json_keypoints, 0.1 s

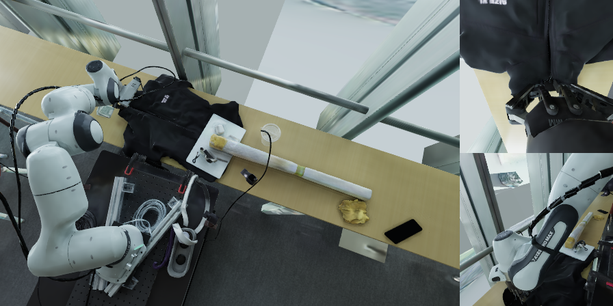R 599 360 56, 0 0 -100, -100 3 0, 31. Camera 229 -366 1270, 25 9 -96, 36 -93 0
{"arm": {"points": [599.1, 359.9, 175.6, 625.0, 359.5, 55.6, 573.7, 360.8, 55.5]}}

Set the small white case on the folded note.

{"arm": {"points": [585.3, 325.1, 234.6, 630.8, 324.3, 114.4, 538.8, 325.8, 114.9]}}
